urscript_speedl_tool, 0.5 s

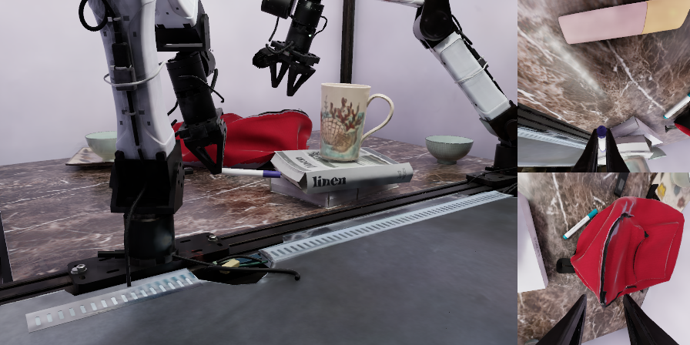R 57 75 1076, -30 94 18, -63 -34 70, 49. L -77 192 788, 25 96 11, 2 -12 99, 11. Camera 269, 0 25 97, 100 1 0

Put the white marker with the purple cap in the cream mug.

speedl(in_tool([0.000, 0.000, 0.000, 0.00, 0.00, 0.00]), a=5) # right
rq_move(118) # right
speedl(in_tool([-0.088, 0.050, -0.127, -0.26, 0.42, 0.51]), a=5) # left
rq_move(237) # left
